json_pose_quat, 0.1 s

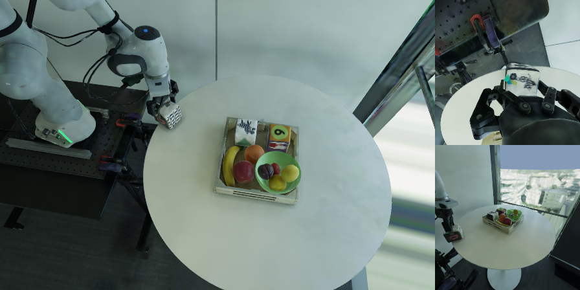R 331 124 65, -1 -1 -100, 41 91 -2, 88. Camera 638 -479 874, -8 51 -86, 99 17 1
{"arm": {"position": [0.331, 0.124, 0.065], "rotation": [0.004, -0.207, -0.978, 0.007], "gripper": 0.088}}

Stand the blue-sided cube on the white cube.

{"arm": {"position": [0.333, 0.124, 0.054], "rotation": [0.000, -0.212, -0.977, -0.002]}}
